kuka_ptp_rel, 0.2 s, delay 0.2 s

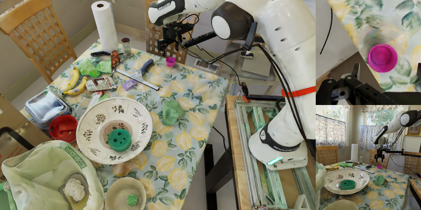R joints -38 49 -18 -81 16 117 -9, 419 -533 82, -11 14 -98, 79 61 0, 88. Camera 423 351 812, 4 -58 -82, -100 -8 0

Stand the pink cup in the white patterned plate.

PTP_REL {A1 0.02, A2 2.03, A3 0.09, A4 -0.17, A5 0.83, A6 2.13, A7 -0.47}
GRIP(87.2)
